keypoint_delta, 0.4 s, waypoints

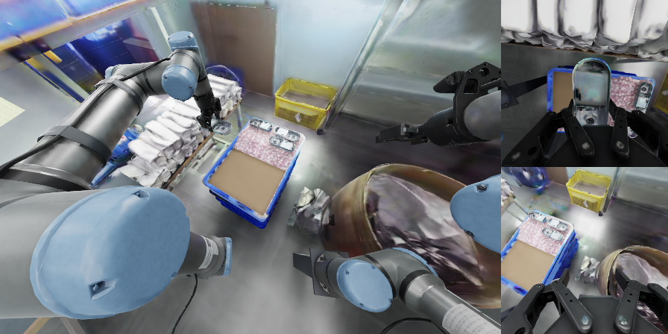R 395 343 268, 4 88 47, 99 1 -10, 87. L -198 462 495, 0 100 0, 39 0 92, 66. Camera 761, -6 87 49, 100 7 0

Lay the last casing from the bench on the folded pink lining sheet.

R500500500496500501505500499 L601631628498501485497499512
